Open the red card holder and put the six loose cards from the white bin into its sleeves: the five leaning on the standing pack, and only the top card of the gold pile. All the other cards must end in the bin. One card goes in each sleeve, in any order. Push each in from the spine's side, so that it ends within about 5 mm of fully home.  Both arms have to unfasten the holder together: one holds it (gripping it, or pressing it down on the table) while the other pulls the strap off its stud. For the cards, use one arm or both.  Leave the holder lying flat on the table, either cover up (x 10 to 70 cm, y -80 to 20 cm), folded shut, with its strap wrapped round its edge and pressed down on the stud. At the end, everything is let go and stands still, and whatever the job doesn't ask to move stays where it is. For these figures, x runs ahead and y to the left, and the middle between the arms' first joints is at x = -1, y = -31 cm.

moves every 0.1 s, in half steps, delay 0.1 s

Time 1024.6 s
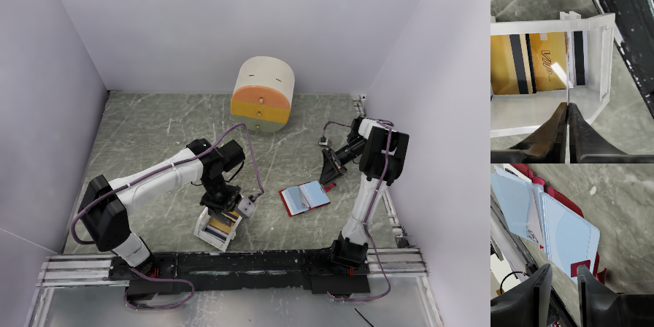C558 R576726371426561471557579522023 L489699329533590471450491414001

L544474543546504474500
L568488544540512475500
L584496546536518475500
L579498542532518476500
L588500545530520476500
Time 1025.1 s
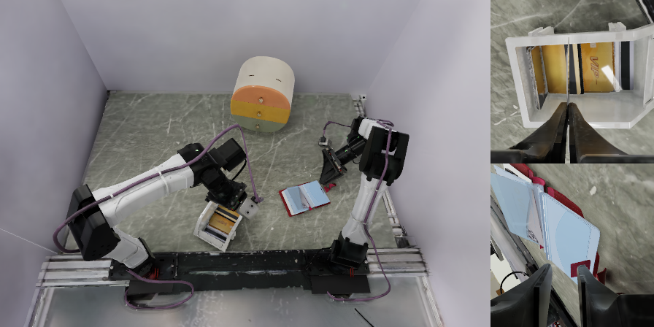C558 R576726371426561471557579522023 L499696334544589485444514418001

L596494548532522472500
L591488543530520474500
L601482543533524470500
L607476544533526466500
L599476541529522468500
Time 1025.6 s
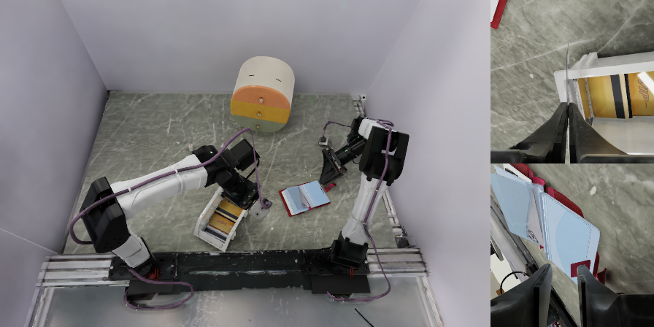C558 R576726371426561471557579522023 L510698339550586488437527427001

L603476539529524468500
L608474538529526466500
L603472531527526466500
L607472531527528466500
L609470532527528464500
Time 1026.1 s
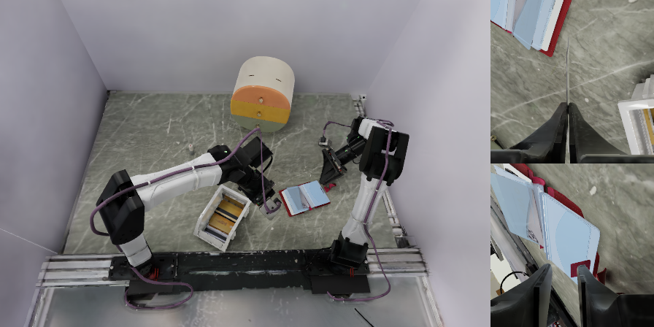C558 R576726371426561471557579522023 L525699346559580490431544442001

L603466529527526466500
L607466530527526464500
L609466528527528464500
L602464525525526465500
L603474525527528464500
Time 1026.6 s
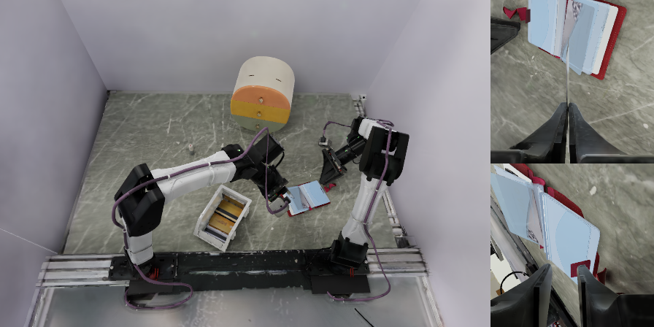C558 R576726371426561471557579522023 L539699351567573489431557456001

L606480523530532462500
L589478517525526465500
L573502513523518465500
L553520508521510465500
L546534505519506464500
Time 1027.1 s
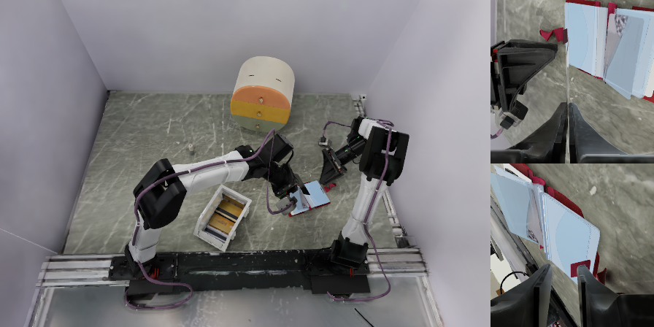C558 R576726371426561471557579522023 L552702356576564487435571473001

L538544501514504470500
L538534503514502470500
L534518503514502472500
L530508500512502473500
L526502500511502477500
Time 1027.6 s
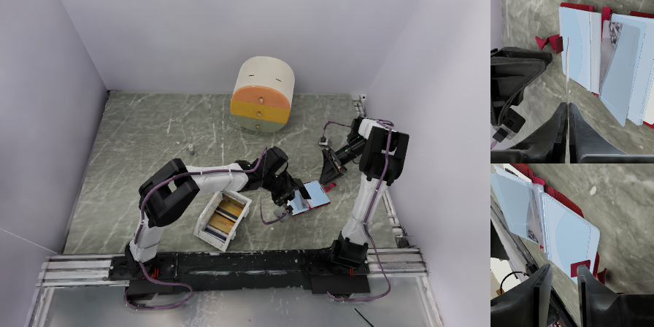C558 R576726371426561471557579522023 L554714357581558489441578477001

L523500497509500479500
L519504497507500483500
L517506494506500485500
L515508494504500484500
L513510494504500486500
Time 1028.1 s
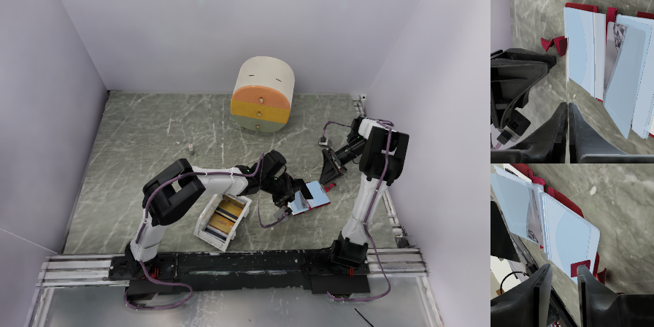C558 R576726371426561471557579522023 L556716357584553491446582480001

L511502494504500488500
L511496494504500488500
L509492493503500490500
L509492491501500490500
L507494491501500492500
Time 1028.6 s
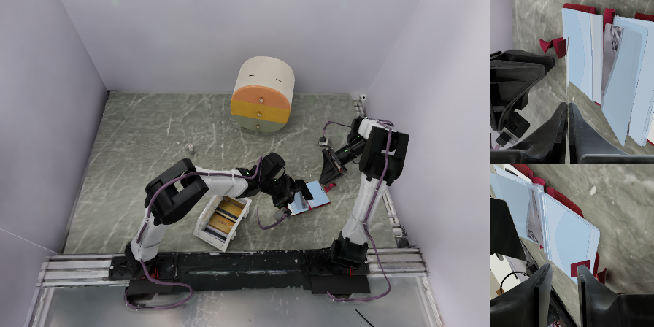C558 R576726371426561471557579522023 L556718358585552491447583481001

L507494491501500492500
L507494493501500494500
L509490495501500494500
L507490497
L504494501
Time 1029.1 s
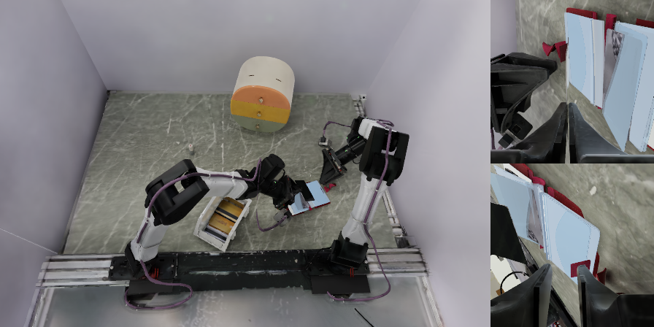C558 R576726371426561471557579522023 L557717357586550491449584482001

hold
hold
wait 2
R500510500 L500510498
R502518500 L501520494
R502520500 L501526494
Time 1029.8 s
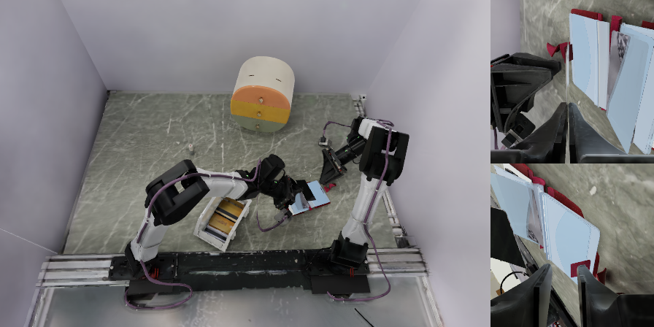C558 R576726371426561471557579522023 L557717357587549491451585482001

R502522500 L501532492
R500524498 L501530494
R500524498 L503526496
R501524496 L502518498
R501526496 L500520500
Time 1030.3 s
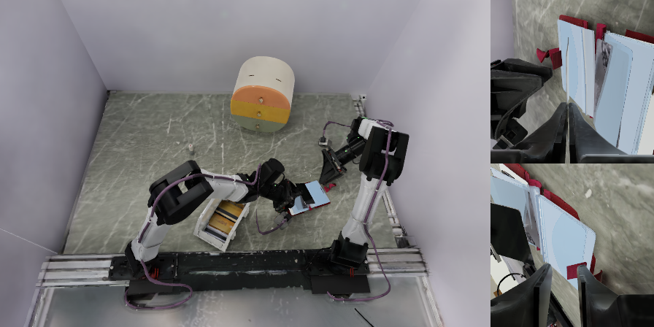C558 R576727371427562472557579523023 L558721355587549490450585482001

R499526496 L500522500
R499524496 L498522502
R498522498 L500518502
R500520498 L498512502
R498518498 L500506502
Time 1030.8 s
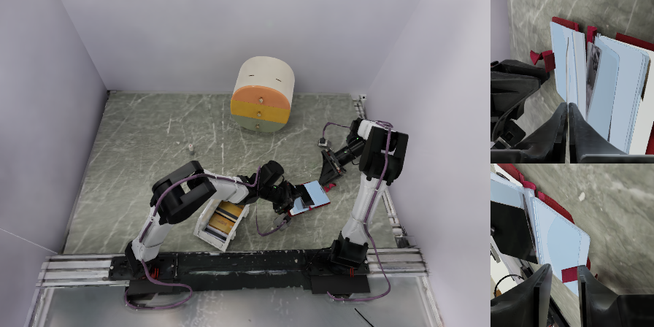C558 R576728371427562472557579523023 L558723355587549490450585482001

R500516498 L500506502
R500516498 L498508502
R500514498 L498508502
R498510498 L498508502
R500504498 L500506502
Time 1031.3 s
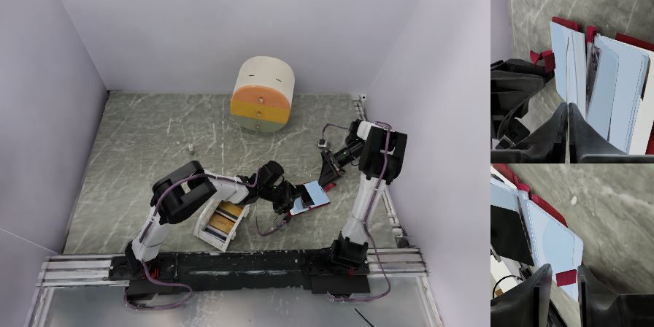C558 R576730371426561471557579522023 L558724355587549490450585482001

R500504498
R500504498
R500504498
R500504498
R500504498
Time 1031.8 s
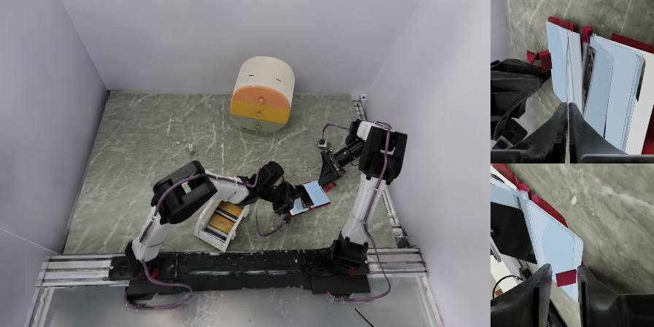C558 R576730371426561471557579522023 L558725355587549491450585481001

R500504498
R500504498
R500504498
R500504498
R502504500 L500502500500498498500
R502504500 L502504500
R502504500 L502508500501498496500
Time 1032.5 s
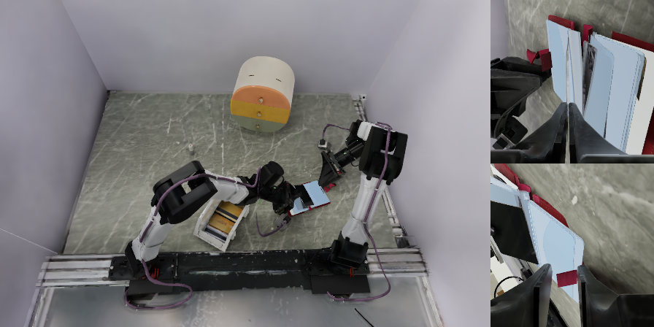C558 R576730371426561472557579522023 L558724355587549492451585482001

R502504500 L500514498
R502504500 L498516498500500498500
R504504501 L498512498
R504504501 L500508498503500496500
R504504501 L498508498
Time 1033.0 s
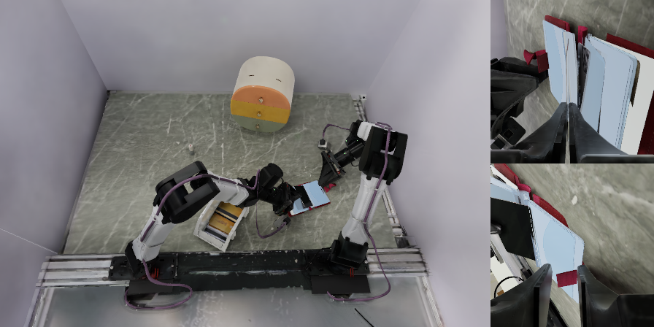C558 R576730371426561472557579522023 L558726355588548492452586482001

R502504500 L498508498
L498506500
L498506500
L498506498
L498506498
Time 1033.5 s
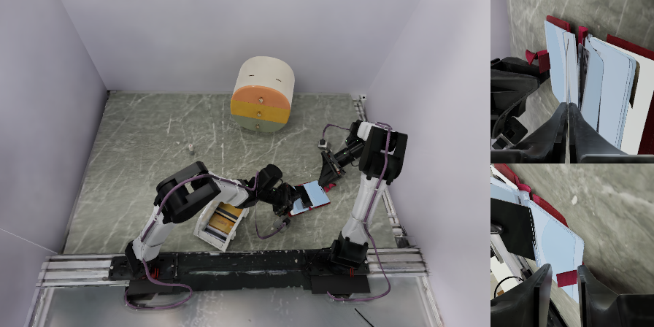C558 R576730371426561472557579522023 L558726355588547492453587483001

L498506498
L498506500
L498506498
L498506498
L498506498
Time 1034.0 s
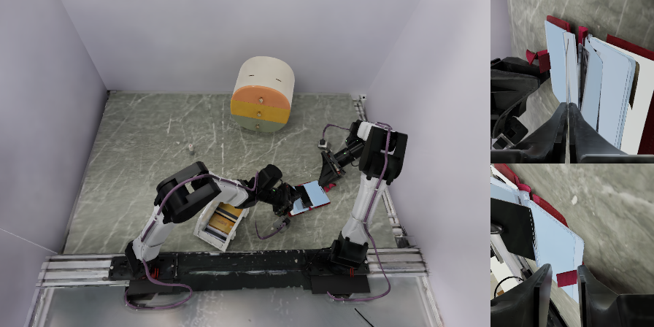C558 R576730371426561472557579522023 L558726355588546493453587483001

L498506500
L498506498
L498504498
L500506500498500500500
L504506501
L508506503500500498500
L510504503
L512504504
L513504506498500498500
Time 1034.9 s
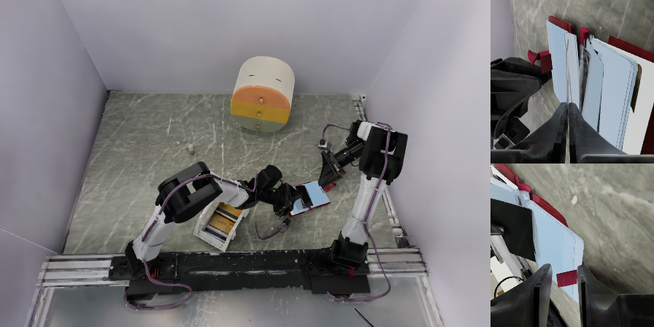C558 R576730371426561472557579522023 L559727356589545493455588484000

L515504506
L517504507
L513502506
L510502503
L506502503
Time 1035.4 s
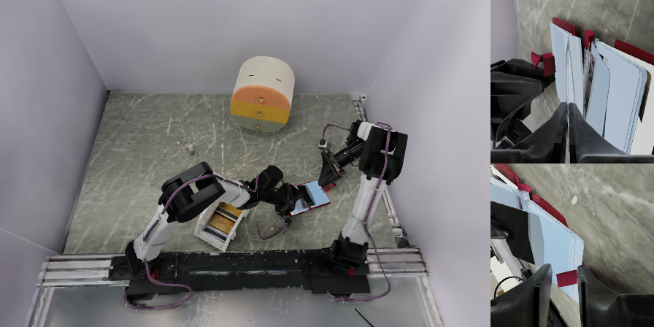C558 R576730371426561472557580521023 L561727356590543493457589484000

L504502503
L504502503
L504502503
L504502503
hold
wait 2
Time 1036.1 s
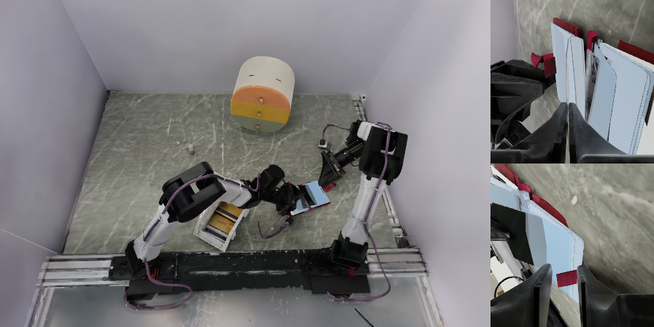C558 R576730371426561472557580521023 L562727357590543493456588484000

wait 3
L504504503503500496500
L511504506503500494500
L519504507503500490500
L521504509505500491500
L515504506503500492500
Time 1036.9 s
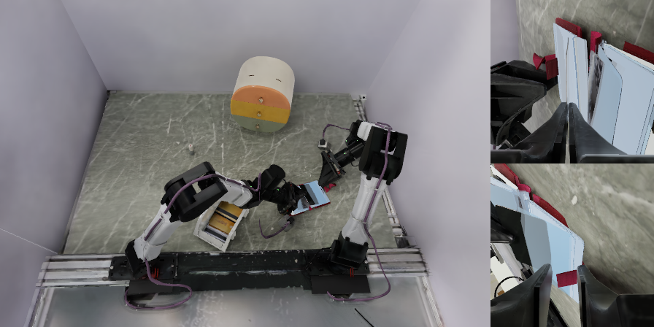C558 R576730371426561472557580521023 L563727357591541493458589484000

L514504504503500494500
L516504504503500494500
L518502505503500492500
L520502505503500492500
L514502504503500494500
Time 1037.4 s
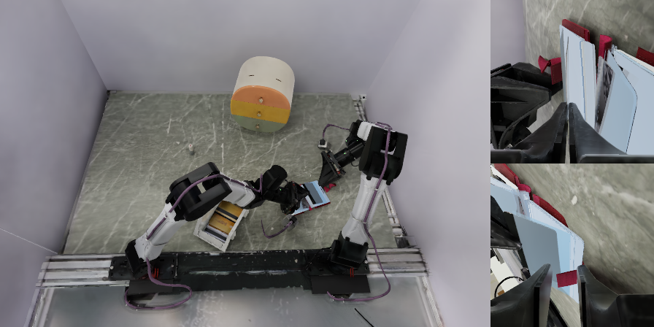C558 R576730371426561472557580521023 L566728359592538494461591486000

L508502501
hold
hold
hold
hold
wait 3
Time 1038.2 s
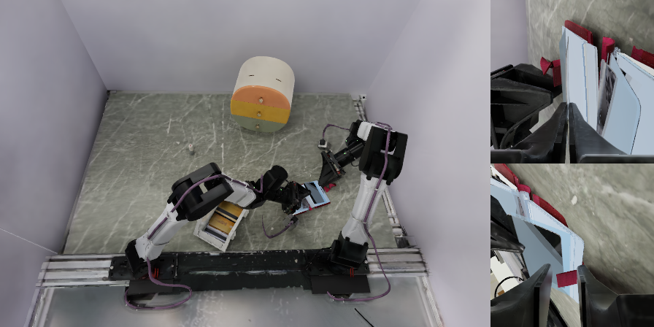C558 R576730371426561472557580521023 L567728359593537494462592486000

hold
L502496500500500498514
L502492500500500498509
L502488500500500500514
L504482501502500500506
L504478501502500500514
L502476500502498502511
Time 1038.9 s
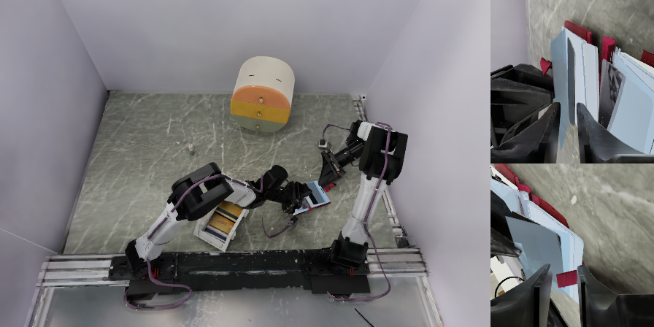C558 R576730371426561472557580521023 L567728359593537493462591486014

L504478501499498508509
L500486500496498516500
L498488500493500519500
L496488497491500521500
L494486497493500523500
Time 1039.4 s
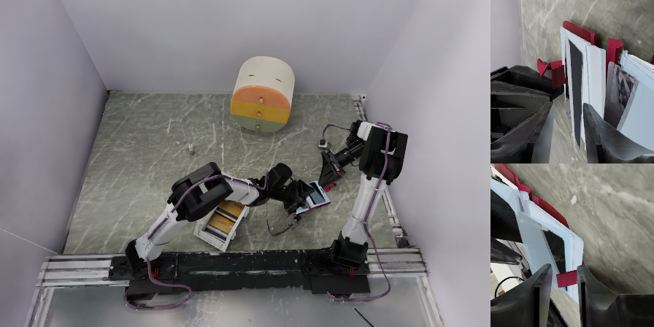C558 R576730371426561472557580521023 L569728360590544493456588482022

L494484497493500523500
L494484497493502523500
L492484497495502523500
L492484497495502523500
L494486497495502523500
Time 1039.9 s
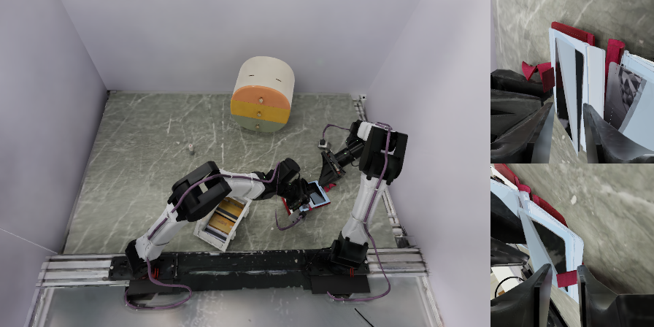C558 R576730371426561472557580521023 L569729360583555490444579476022

L494488497495502523500
L498490500497504522500
L498490500497504520500
L498492500497504520500
L498492500497504520500
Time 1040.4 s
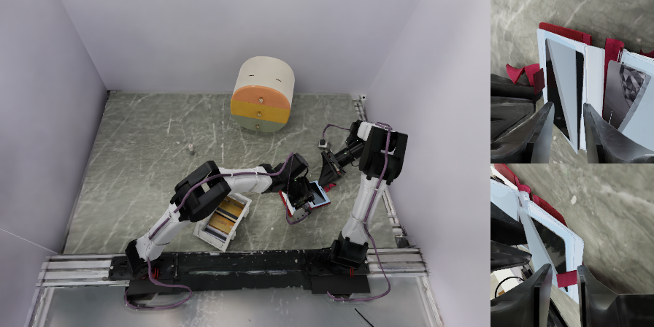C558 R576730371426561472557580521023 L569729359574566486433568471022

L498494500497504522500
L498492500500504516500
L496492499503504508500
L494492499504504503500
L496492499504504501500
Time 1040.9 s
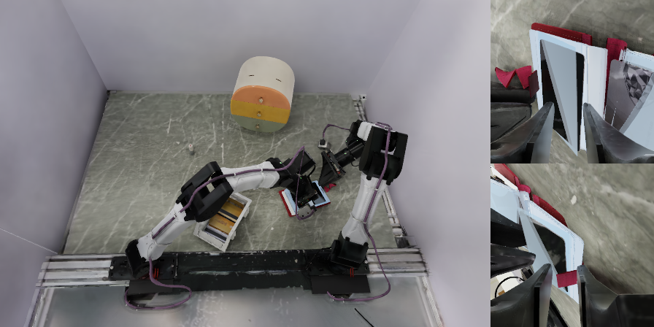C558 R576730371426561472557580521023 L569730359567572484427561469022

L496490499504504501500
L496490499504504501500
L496490499
L496490499
L496490499
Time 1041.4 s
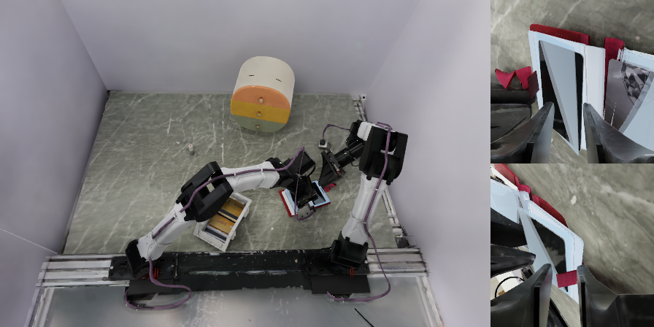C558 R576730371426561472557580521023 L569730359567573484426562472022

L498490500
L498492500
L498492500
L498492500
L500492500497500508500
L500492502494500513500
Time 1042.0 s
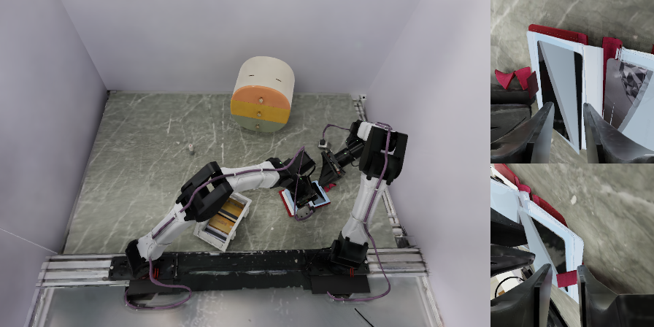C558 R576730371426561472557580521023 L568730359566574484425560472022

L506492503491500519500
L514504504491500519500
L506526499491502517500
L497538492492502513500
L492536489495502509500
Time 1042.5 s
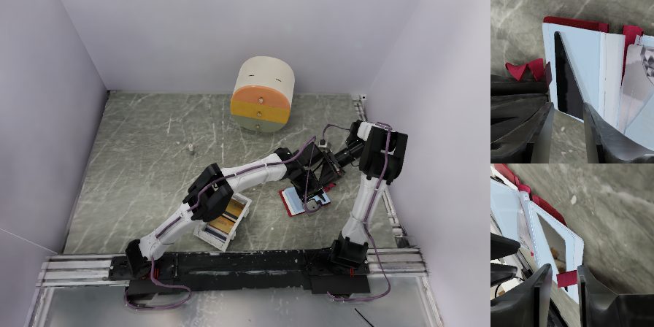C558 R576730371426561472557580521023 L568726360557580481419550469022

L499520494
L489500490510498489493
L476482486521492479493
L477470489528490476478
L485460494525486481484
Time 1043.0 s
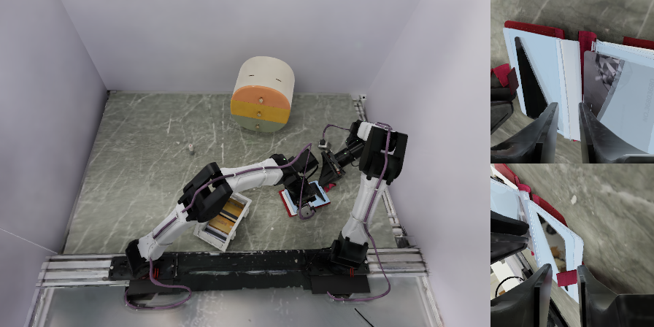C558 R576730371425560472557580521023 L559729355556581485419550470008

L511470510523486481492
L519474519523486479500
L516470518523486479500
L512466516523486481500
L516468516519488482500
